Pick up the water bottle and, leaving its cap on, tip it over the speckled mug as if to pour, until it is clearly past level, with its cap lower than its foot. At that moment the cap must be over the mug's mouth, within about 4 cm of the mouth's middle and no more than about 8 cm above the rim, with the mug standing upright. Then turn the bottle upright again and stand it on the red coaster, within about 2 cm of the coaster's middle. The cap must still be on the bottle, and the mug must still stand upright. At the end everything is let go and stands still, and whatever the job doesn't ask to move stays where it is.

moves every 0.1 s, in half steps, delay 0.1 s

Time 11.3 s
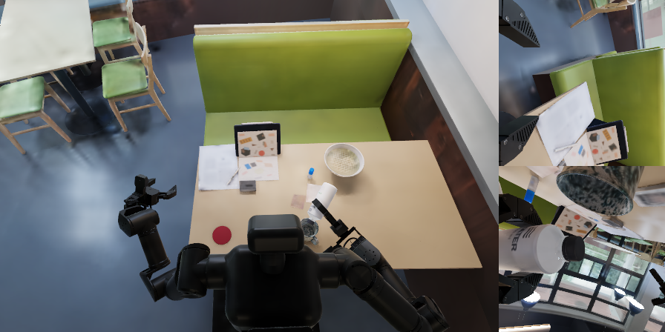C558 R564790382440496580475406478066e626754258 L395803412528559576594499466108e416789295

R491496495469498519490
R481498493467496520490
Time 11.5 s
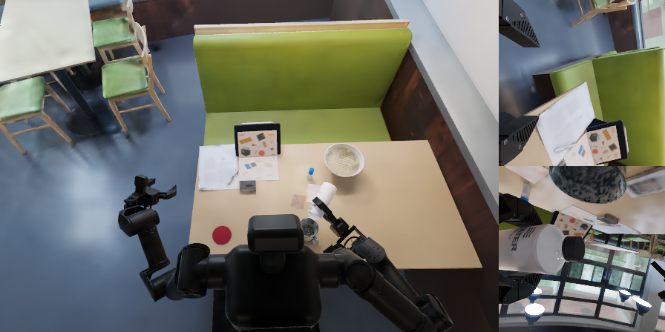C558 R563790382441501580483402489066e628752258 L395803412528559576594499466108e416789295

R470498491467494520490
R455498487469490519490
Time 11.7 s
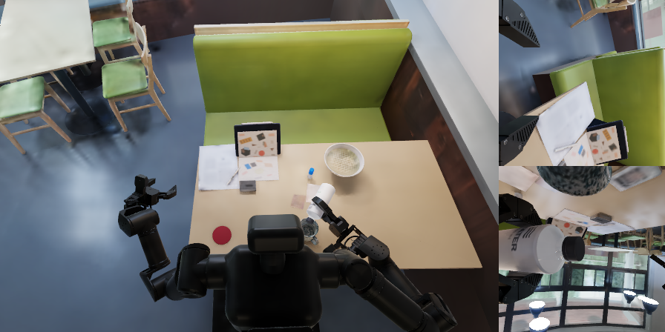C558 R562790381440507579490400501066e630750259 L395803412528559576594499466108e416789295

R445500487468488517490
R433500485468486517490
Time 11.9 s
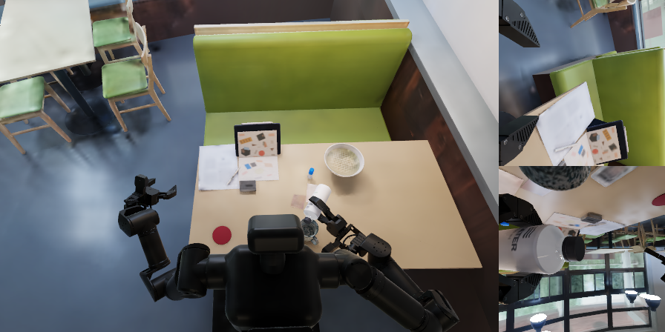C558 R556790380436514575499401516066e632748262 L395803412528559576594499466108e416789295

R426498484470486517490
R424500482472486515490
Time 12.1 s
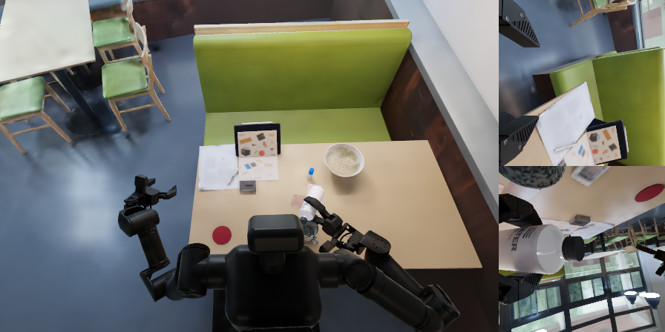C558 R551790379433517572503403525066e633748264 L395803412528559576594499466108e416789295

R424500484474486514490
R424500484476486512490
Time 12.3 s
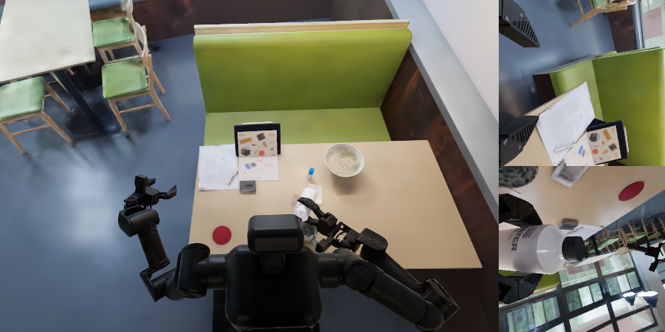C558 R543791377429520567506407535066e634749268 L395803412528559576594499466108e416789295

R426500484477486510490
R424500482479486510490
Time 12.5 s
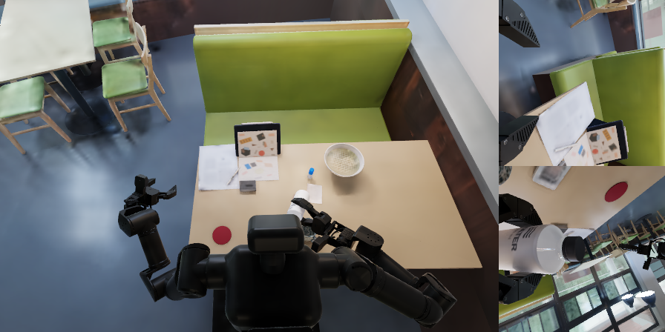C558 R534791375424524560509412546066e635751273 L395803412528559576594499466108e416789295

R424500484479486510490
R424500484479486510490
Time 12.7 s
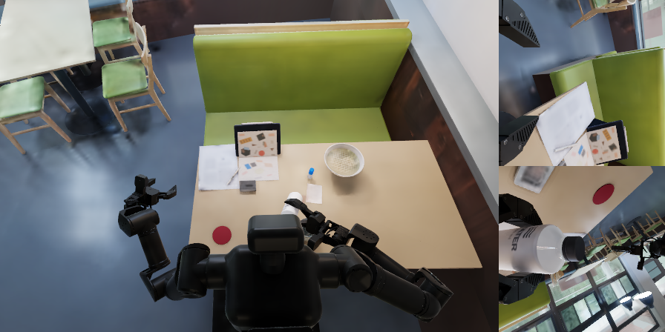C558 R529792374421526556509415552066e635753276 L395803412528559576594499466108e416789295

R426498484481488509490
R426498484481488509490
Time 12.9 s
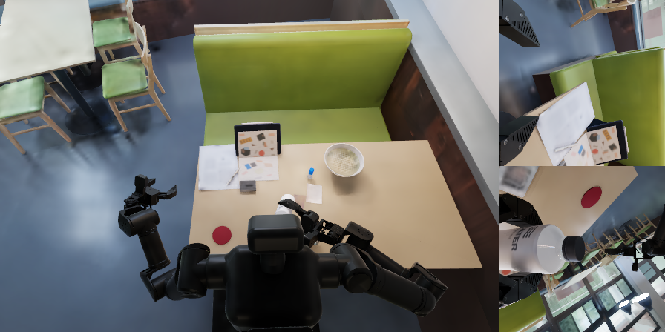C558 R520793372418529549509421561066e633758281 L395803412528559576594499466108e416789295

R424498484481486507490
R425498486481486507490
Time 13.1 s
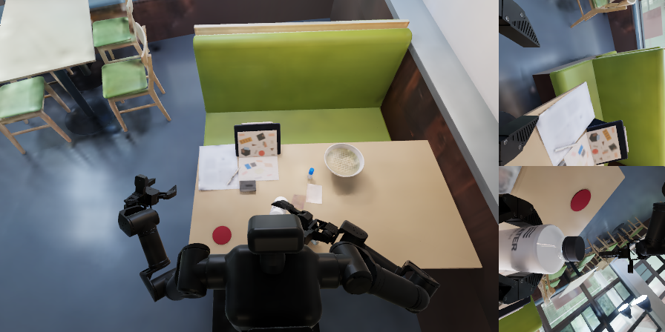C558 R514794371416530545508425566066e631761283 L395803412528559576594499466108e416789295

R427496486481488507490
R427500486481488505490
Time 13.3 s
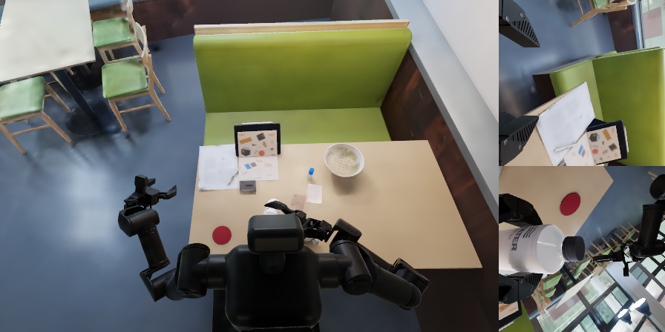C558 R505794369413532537506432573066e627768286 L395803412528559576594499466108e416789295

R427500486481486505490
R427500486481486507490
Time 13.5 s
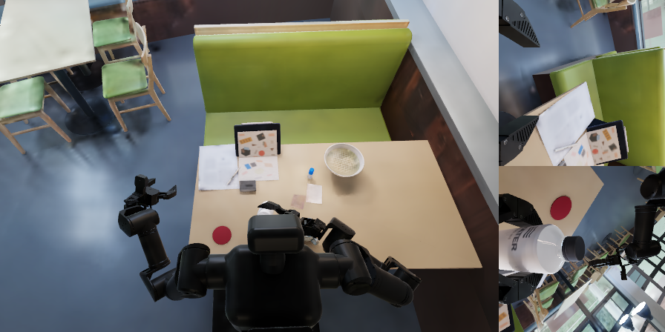C558 R498795367411533530503438578066e622774289 L395803412528559576594499466108e416789295

R429502488481488505490
R427504486480488503490
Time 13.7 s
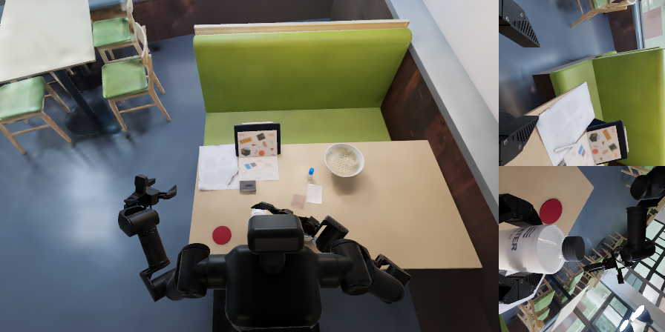C558 R492795366409534525501442582066e618777291 L395803412528559576594499466108e416789295

R426502484480488503490
R426504484480486503490
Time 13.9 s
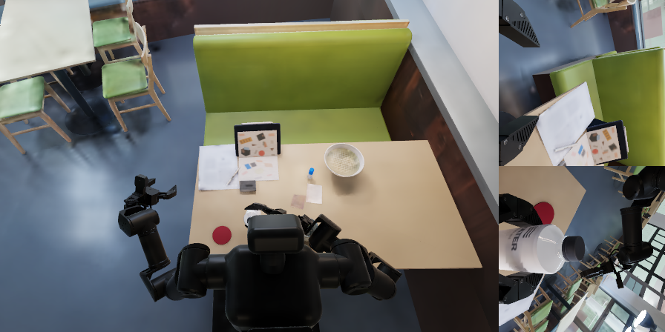C558 R485796364408535519498449586066e612782295 L395803412528559576594499466108e416789295

R426504484480486503490
R429506486480488501490e430532530
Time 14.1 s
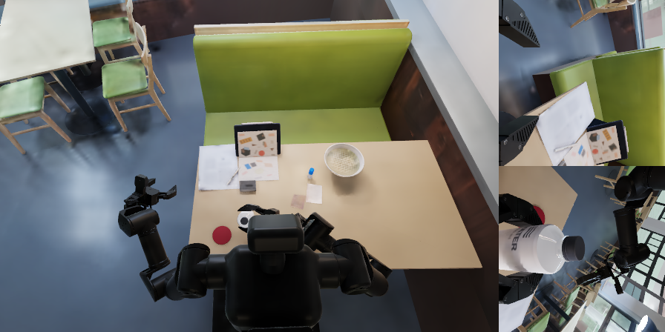C558 R478797363407535512495456589066e606785298 L395803412528559576594499466108e416789295

R428506482478488502490e428528528
R428506484476488502490
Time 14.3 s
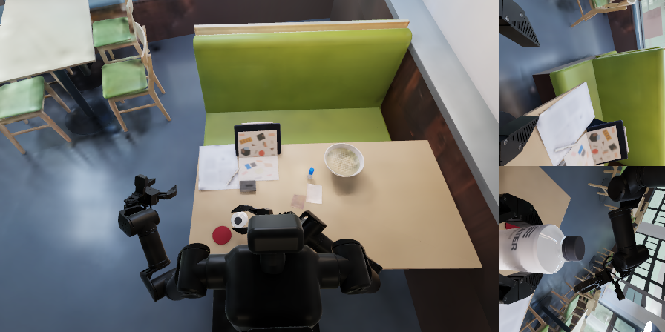C558 R471798361407536505491463592066e599788301 L395803412528559576594499466108e416789295

R428508484476486500490
R428510484473486498490
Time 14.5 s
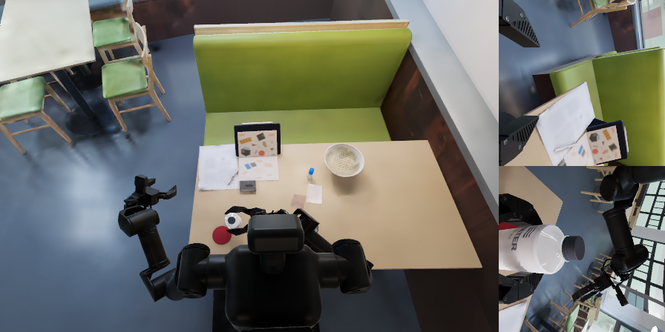C558 R464799359407536498487472595066e592791304 L395803412528559576594499466108e416789295

R435510485473488498490
R458506491484492501490
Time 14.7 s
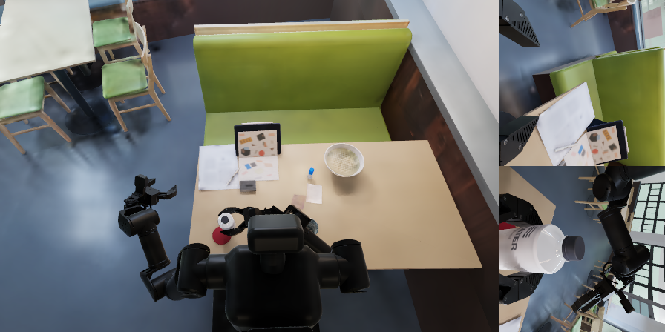C558 R456801357407536488482484597066e584792309 L395803412528559576594499466108e416789295

R468510491480494499490
R470518489471494497490e475494535
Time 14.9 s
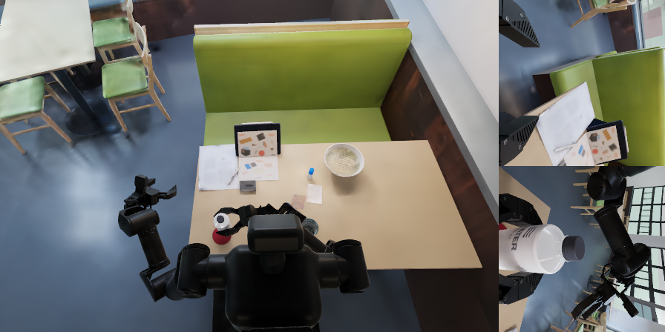C558 R453802356408535484480491598066e580792311 L395803412528559576594499466108e416789295

R477510494479496497490e490492536
R492518501
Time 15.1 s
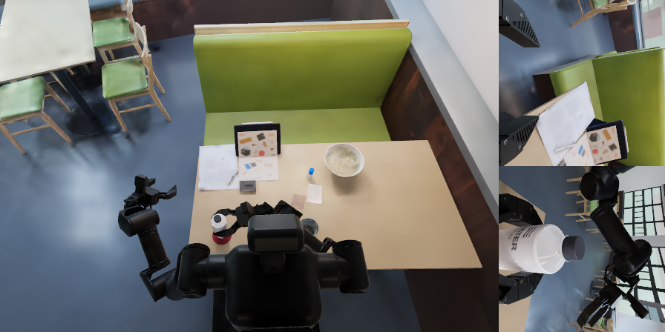C558 R451803356408535481479499598066e579792313 L395803412528559576594499466108e416789295

R498522498
R499524496
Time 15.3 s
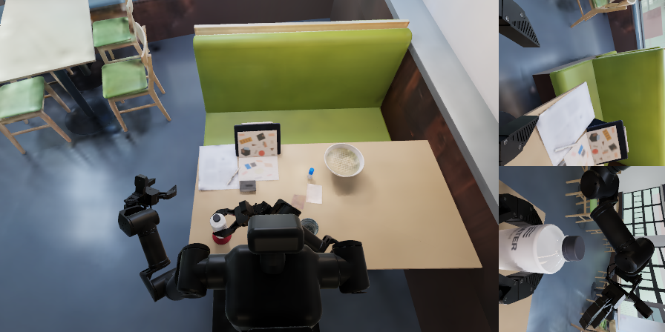C558 R450805356408535480479500598066e579791315 L395803412528559576594499466108e416789295

R499516496e514494514
R502514498e517492517
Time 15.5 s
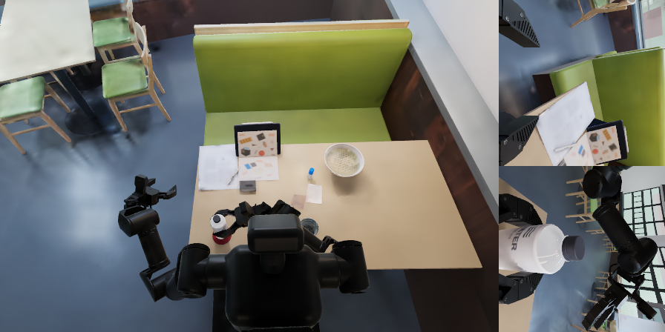C558 R450807356408535480479500598066e579791315 L395803412528559576594499466108e416789295

R502514500
R500514498
